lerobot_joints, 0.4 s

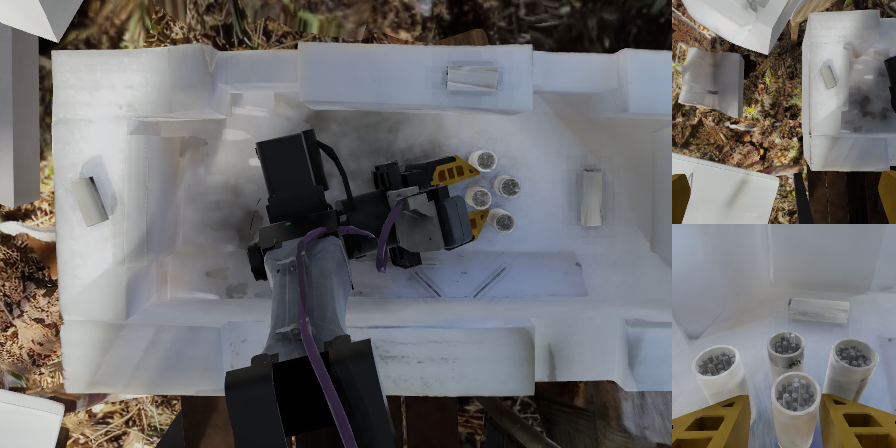R joints 14 142 69 -17 75 89, 388 -218 30, 24 -94 -26, -97 -24 -1, 30. L joints 14 77 98 -83 5 12, 275 200 389, 48 2 -88, 1 -100 -1, 93. Camera 442 -113 869, -10 3 -99, 0 -100 -3
{"right_j1.pos": 13.6, "right_j2.pos": 141.5, "right_j3.pos": 69.2, "right_j4.pos": -16.8, "right_j5.pos": 75.3, "right_j6.pos": 89.3, "right_grip.pos": 33, "left_j1.pos": 13.6, "left_j2.pos": 77.3, "left_j3.pos": 98.5, "left_j4.pos": -83.1, "left_j5.pos": 5.4, "left_j6.pos": 11.8, "left_grip.pos": 100}

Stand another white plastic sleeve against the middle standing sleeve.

{"right_j1.pos": 16.0, "right_j2.pos": 139.4, "right_j3.pos": 71.1, "right_j4.pos": -28.3, "right_j5.pos": 74.3, "right_j6.pos": 96.9, "right_grip.pos": 32, "left_j1.pos": 13.6, "left_j2.pos": 77.3, "left_j3.pos": 98.5, "left_j4.pos": -83.1, "left_j5.pos": 5.4, "left_j6.pos": 11.8, "left_grip.pos": 100}
